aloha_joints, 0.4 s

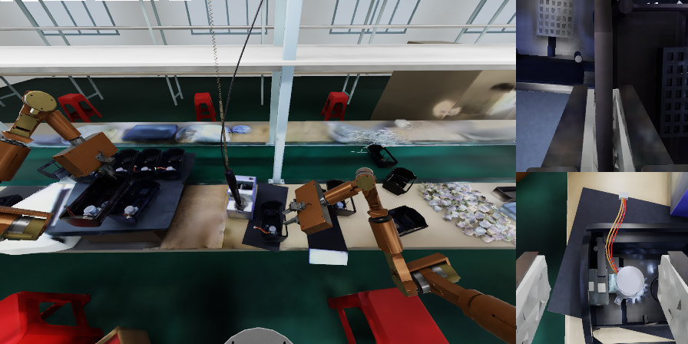R joints 143 -80 -93 -103 59 103 -42, 534 -103 204, 6 67 -74, 100 -2 6, 34. L joints 19 46 -77 -80 -71 122 57, 656 562 295, -7 -20 -98, -100 0 7, 3. Base. Camera 208 -1 741, 73 0 -69, 0 -100 0
[0.328, 0.803, -1.345, -1.393, -1.247, 2.138, 1.002, 0.04, 2.504, -1.402, -1.620, -1.791, 1.030, 1.804, -0.739, 0.40, 0.000, 0.000, 0.000]

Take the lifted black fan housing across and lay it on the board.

[0.248, 0.711, -1.302, -1.078, -1.160, 2.062, 1.337, 0.00, 2.405, -1.241, -1.486, -1.720, 1.164, 1.794, -0.907, 0.40, 0.000, 0.000, 0.000]
